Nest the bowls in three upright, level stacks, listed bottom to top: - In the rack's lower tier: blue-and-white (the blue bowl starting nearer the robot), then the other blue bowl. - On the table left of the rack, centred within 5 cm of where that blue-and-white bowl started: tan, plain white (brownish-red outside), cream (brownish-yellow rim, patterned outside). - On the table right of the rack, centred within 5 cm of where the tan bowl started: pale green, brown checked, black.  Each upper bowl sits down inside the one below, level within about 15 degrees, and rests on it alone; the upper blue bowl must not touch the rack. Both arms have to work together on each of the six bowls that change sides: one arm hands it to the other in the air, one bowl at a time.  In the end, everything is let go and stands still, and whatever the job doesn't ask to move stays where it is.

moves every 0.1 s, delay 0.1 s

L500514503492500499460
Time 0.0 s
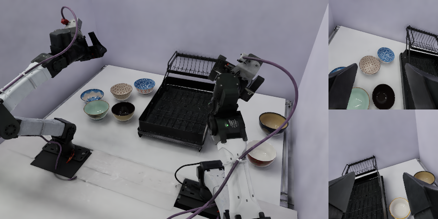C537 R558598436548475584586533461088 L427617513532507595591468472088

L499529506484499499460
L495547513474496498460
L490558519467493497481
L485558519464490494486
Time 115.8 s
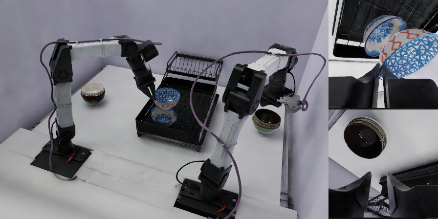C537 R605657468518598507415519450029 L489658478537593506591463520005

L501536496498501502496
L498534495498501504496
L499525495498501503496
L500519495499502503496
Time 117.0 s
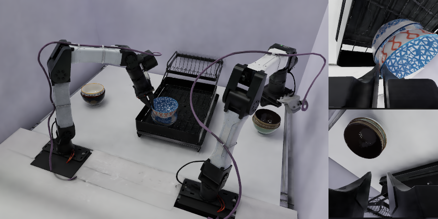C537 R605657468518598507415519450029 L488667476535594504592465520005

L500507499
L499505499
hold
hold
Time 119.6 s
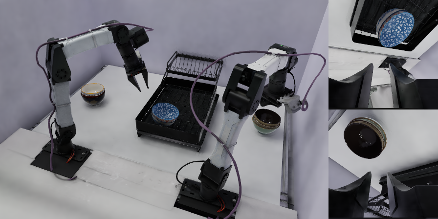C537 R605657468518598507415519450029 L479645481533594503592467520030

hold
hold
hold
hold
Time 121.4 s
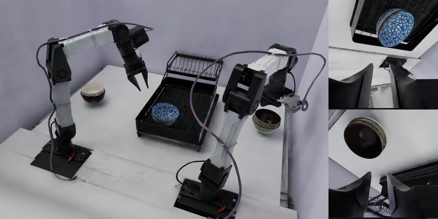C537 R605657468518598507415519450029 L479644481533594503592467520030

done
